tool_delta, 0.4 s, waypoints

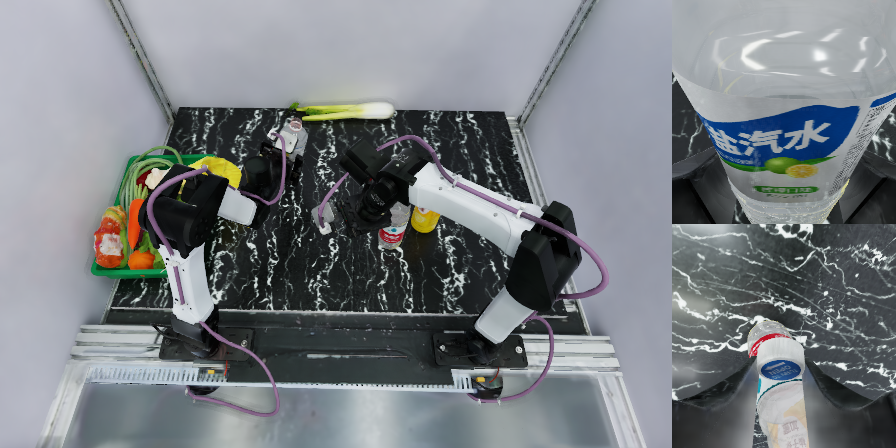R 66 719 439, -33 94 12, -35 -23 91, 29. L -127 773 680, 34 13 93, 91 21 -36, 56. Camera 884, 0 85 52, 100 0 0

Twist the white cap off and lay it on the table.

R480451528503484528471 L483474511520511480459
